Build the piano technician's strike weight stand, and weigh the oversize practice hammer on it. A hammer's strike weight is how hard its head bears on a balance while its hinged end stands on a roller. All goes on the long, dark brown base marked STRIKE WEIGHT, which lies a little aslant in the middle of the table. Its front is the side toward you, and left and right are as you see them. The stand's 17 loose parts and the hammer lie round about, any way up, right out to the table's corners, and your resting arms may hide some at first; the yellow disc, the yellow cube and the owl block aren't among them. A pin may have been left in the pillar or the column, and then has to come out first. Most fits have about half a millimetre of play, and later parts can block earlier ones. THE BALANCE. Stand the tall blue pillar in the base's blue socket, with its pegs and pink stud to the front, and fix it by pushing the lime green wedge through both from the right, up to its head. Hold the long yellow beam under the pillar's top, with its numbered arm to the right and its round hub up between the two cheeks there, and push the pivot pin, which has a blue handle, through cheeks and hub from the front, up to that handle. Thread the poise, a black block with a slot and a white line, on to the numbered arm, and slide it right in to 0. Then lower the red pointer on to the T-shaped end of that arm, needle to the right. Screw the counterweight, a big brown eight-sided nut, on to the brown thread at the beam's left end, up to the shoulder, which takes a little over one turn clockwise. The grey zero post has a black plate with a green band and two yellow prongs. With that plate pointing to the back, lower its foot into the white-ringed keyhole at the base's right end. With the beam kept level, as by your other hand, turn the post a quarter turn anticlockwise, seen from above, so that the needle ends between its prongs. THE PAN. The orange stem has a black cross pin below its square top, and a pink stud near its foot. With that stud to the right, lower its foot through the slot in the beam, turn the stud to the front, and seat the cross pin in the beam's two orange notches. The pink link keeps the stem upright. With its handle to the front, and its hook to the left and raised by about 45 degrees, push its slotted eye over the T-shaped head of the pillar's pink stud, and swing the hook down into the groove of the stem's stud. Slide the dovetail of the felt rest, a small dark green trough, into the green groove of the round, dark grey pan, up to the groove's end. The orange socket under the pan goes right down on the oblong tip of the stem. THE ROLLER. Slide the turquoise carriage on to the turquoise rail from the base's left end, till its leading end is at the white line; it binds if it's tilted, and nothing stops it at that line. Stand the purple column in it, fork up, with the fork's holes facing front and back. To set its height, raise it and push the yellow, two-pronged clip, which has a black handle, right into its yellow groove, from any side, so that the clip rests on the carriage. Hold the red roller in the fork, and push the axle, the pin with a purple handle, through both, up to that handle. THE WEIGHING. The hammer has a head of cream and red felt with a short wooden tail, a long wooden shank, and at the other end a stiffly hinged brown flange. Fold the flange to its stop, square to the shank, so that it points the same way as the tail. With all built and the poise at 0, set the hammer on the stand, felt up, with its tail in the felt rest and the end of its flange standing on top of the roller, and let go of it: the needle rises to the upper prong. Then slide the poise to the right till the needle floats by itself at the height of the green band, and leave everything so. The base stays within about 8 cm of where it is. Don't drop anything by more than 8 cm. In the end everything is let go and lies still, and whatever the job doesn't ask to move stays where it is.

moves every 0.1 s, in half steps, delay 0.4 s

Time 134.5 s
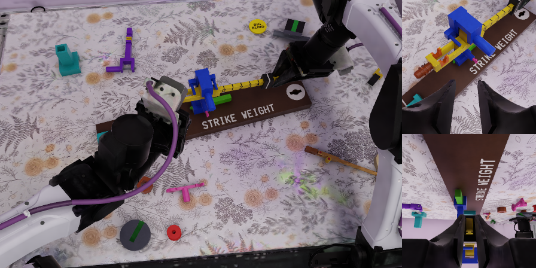C565 R541681364464593493526503403015 L489662336544531584589500454027

hold
hold
hold
hold
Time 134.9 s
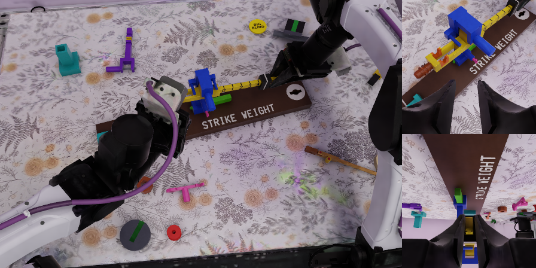C565 R540681363464593493526503403015 L489662336544531584589500454027

R486496497
R472494494
R459492488
R451492486
R451494484
R455494486
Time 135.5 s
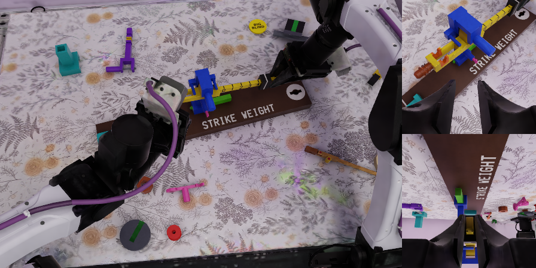C565 R539680363464593494525503403015 L489662336544531584589500454027

R457496486
R457496488
R455496488500504498500
R455496488
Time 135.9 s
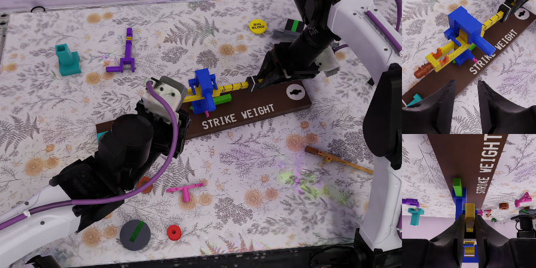C565 R532679361464593494526504404015 L489662336544531584589500454027

R457496488
R459496488
R468498493
R476498496
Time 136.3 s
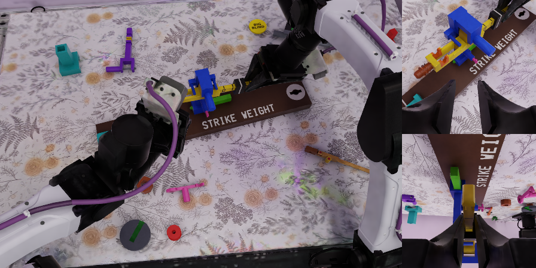C565 R525678359464593494526504404015 L489662336544531584589500454027

R482498498
R486498501
R484498501
R482496500
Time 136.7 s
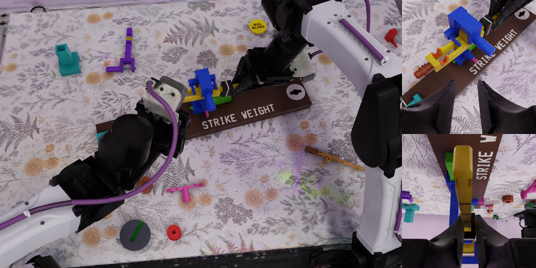C565 R518677356465593494526503403015 L489662336544531584589500454027

R484496501
R484496499
R492496501
R498496504
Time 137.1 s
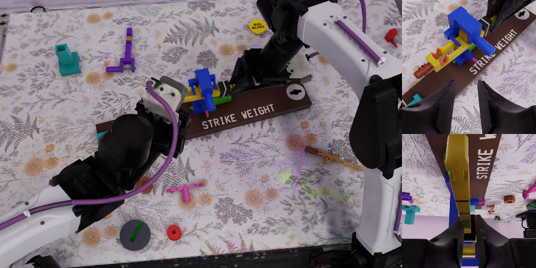C565 R517677356466594494524502403015 L489662336544531584589500454027

R504496504
R506496505
R509496507
R511498507
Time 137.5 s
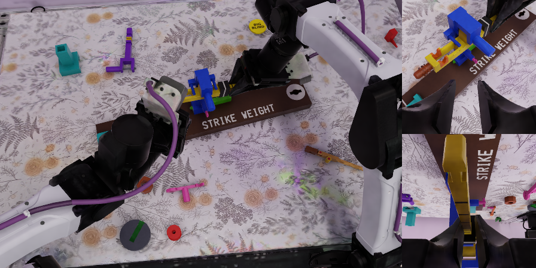C565 R517677356467594494523502403015 L489662336544531584589500454027

R513498507
R511498507
R508498505
R506498505
R504498502
R504496502
R502498502
hold
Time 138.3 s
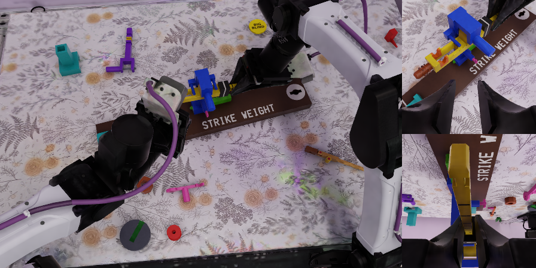C565 R518677357467594494523503403015 L489662336544531584589500454027

hold
hold
hold
hold
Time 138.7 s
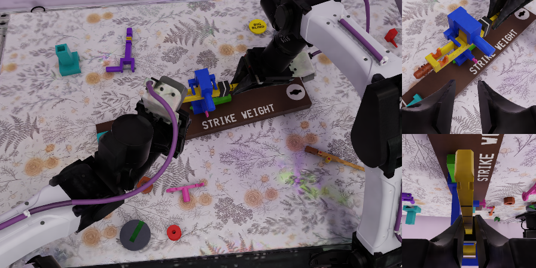C565 R519677357466594495525503403015 L489662336544531584589500454027

R502480502
R506460501
R508440501
R512432499498500498500
R522438502501498492500
R532448507503498486500
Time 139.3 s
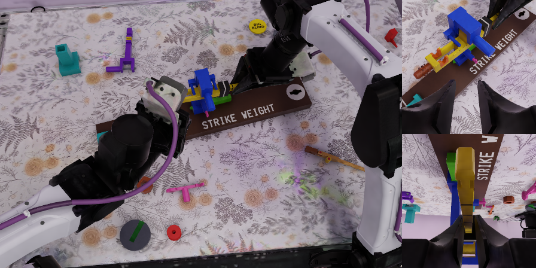C565 R519676357465594495525504403015 L489662336544531584589500454027

R564470532512496473507
R592490554522494458507
R629520585531492440512
R654540602536492429508
